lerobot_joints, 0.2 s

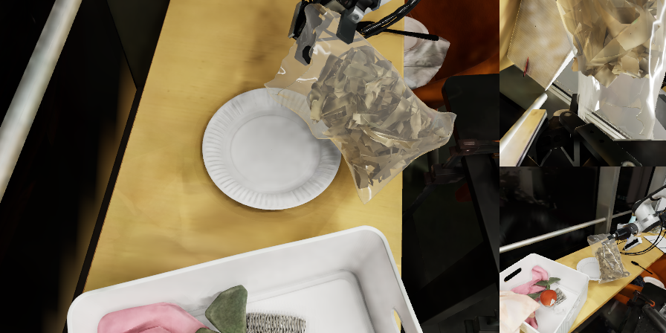R joints -46 47 10 -91 65 83 -86, 598 -145 240, 28 96 -8, -56 23 80, 73. Camera 690 268 729, 0 -45 -89, -100 1 0
{"j1.pos": -46.2, "j2.pos": 47.1, "j3.pos": 9.5, "j4.pos": -90.9, "j5.pos": 64.8, "j6.pos": 82.9, "j7.pos": -86.0, "grip.pos": 83}

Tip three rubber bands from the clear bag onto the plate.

{"j1.pos": -45.5, "j2.pos": 49.5, "j3.pos": 9.0, "j4.pos": -87.6, "j5.pos": 64.1, "j6.pos": 81.8, "j7.pos": -78.3, "grip.pos": 38}
